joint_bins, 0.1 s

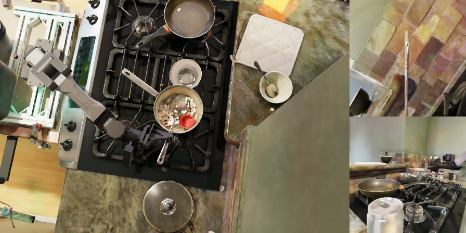R joints -33 128 84 43 -24 56, 573 -248 161, 99 -16 -2, -10 -54 -84, 40. Camera 627 -425 1582, -3 18 -98, 99 15 0

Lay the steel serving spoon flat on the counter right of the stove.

128 128 128 128 128 128 139
